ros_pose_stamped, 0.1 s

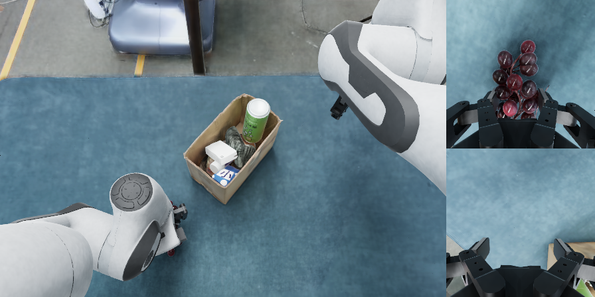R 640 -307 240, 0 0 -100, -76 65 0, 85. L 385 120 32, 0 0 -100, -44 90 0, 50. Camera 243 -35 885, 39 1 -92, 3 -100 0
right_pose: {position: {x: 0.6396, y: -0.3067, z: 0.2396}, orientation: {x: 0.421, y: -0.907, z: 0.000, w: 0.003}}
right_gripper: {position: 0.0848}
left_pose: {position: {x: 0.3848, y: 0.1197, z: 0.0320}, orientation: {x: 0.224, y: -0.974, z: 0.002, w: 0.000}}
left_gripper: {position: 0.0504}

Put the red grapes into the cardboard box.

right_pose: {position: {x: 0.6395, y: -0.3066, z: 0.2395}, orientation: {x: 0.420, y: -0.907, z: 0.000, w: 0.002}}
right_gripper: {position: 0.0850}
left_pose: {position: {x: 0.3921, y: 0.1135, z: 0.0810}, orientation: {x: 0.181, y: -0.984, z: -0.003, w: 0.001}}
left_gripper: {position: 0.0106}
